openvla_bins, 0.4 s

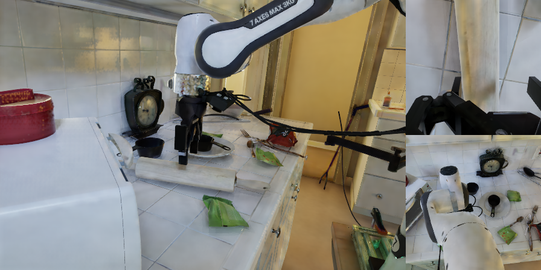R -38 60 703, -6 96 29, -27 26 -93, 80. Camera 360, 6 -95 -31

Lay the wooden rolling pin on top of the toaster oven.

127 130 137 130 127 126 233
